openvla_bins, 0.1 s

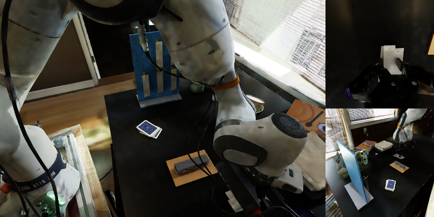R 263 293 581, 2 76 65, -35 -60 72, 44. Camera 626, -2 -76 -65

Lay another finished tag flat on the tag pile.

128 124 125 128 128 128 127
